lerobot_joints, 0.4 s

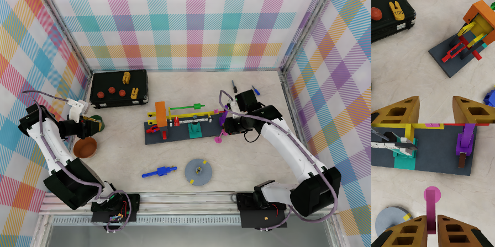R joints 22 72 65 -58 -9 11, 263 -172 181, 33 30 -90, 26 -94 -22, 7. L joints 40 77 73 -81 50 63, 258 355 239, 54 -54 -64, -51 -82 26, 29. Camera -163 1 960, 50 1 -87, -1 -100 -1
{"right_j1.pos": 21.6, "right_j2.pos": 72.4, "right_j3.pos": 65.2, "right_j4.pos": -57.7, "right_j5.pos": -9.2, "right_j6.pos": 10.5, "right_grip.pos": 8, "left_j1.pos": 40.5, "left_j2.pos": 76.9, "left_j3.pos": 73.4, "left_j4.pos": -80.7, "left_j5.pos": 50.5, "left_j6.pos": 62.8, "left_grip.pos": 32}

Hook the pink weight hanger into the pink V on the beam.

{"right_j1.pos": 33.4, "right_j2.pos": 78.1, "right_j3.pos": 64.2, "right_j4.pos": -48.2, "right_j5.pos": 10.4, "right_j6.pos": 23.2, "right_grip.pos": 0, "left_j1.pos": 40.5, "left_j2.pos": 76.9, "left_j3.pos": 73.4, "left_j4.pos": -80.7, "left_j5.pos": 50.5, "left_j6.pos": 62.8, "left_grip.pos": 32}
